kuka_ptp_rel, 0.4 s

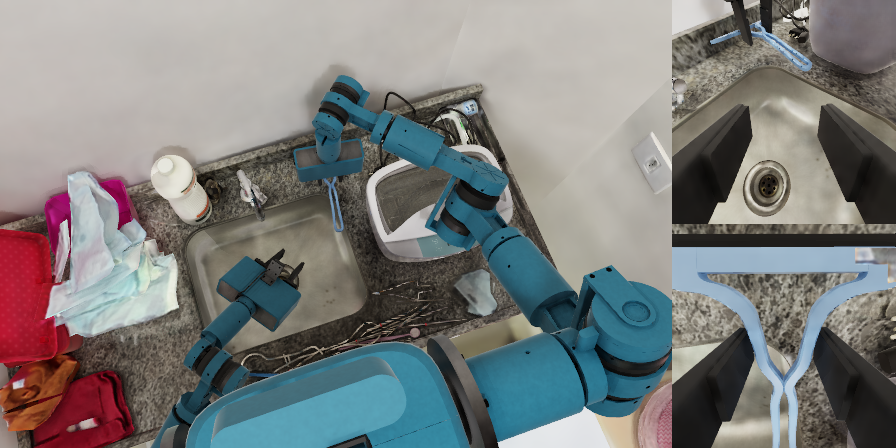R joints 152 -93 30 51 -134 91 53, 526 -167 58, 6 -2 -100, -14 -99 1, 40. L joints -73 -99 154 -119 21 61 1, 350 -20 104, 51 -66 -56, -80 -60 -1, 43. Camera 58 -28 1241, 29 -9 -95, -31 -95 0

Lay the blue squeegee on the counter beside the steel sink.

R: PTP_REL {A1 -2.66, A2 -4.94, A3 0.73, A4 6.24, A5 -4.32, A6 6.84, A7 27.24}
R: GRIP(0.0)
L: GRIP(44.1)
